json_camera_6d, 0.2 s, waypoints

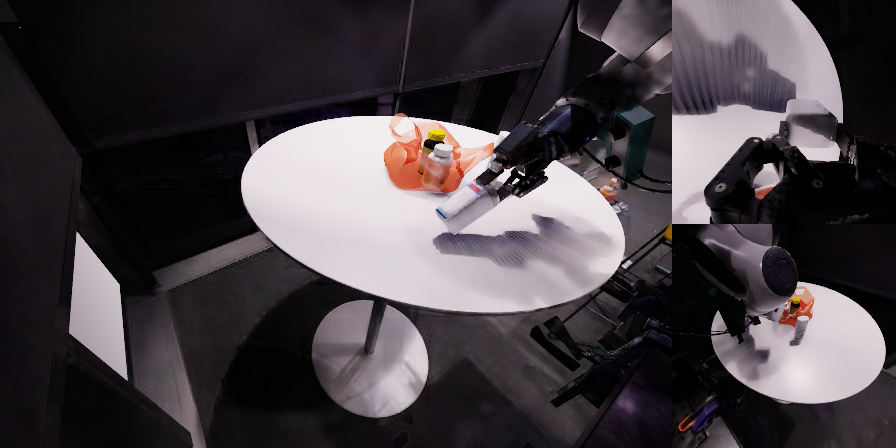R 266 -58 468, -73 65 21, -61 -48 -63, 60. Camera 332, 3 -78 -62
{"arm": {"position": [0.266, -0.058, 0.468], "rotation": [0.310, 0.590, -0.745, -0.607, -0.481, -0.633], "gripper": 0.060}}

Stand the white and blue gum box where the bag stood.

{"arm": {"position": [0.265, -0.047, 0.463], "rotation": [0.317, 0.604, -0.732, -0.587, -0.481, -0.651], "gripper": 0.020}}
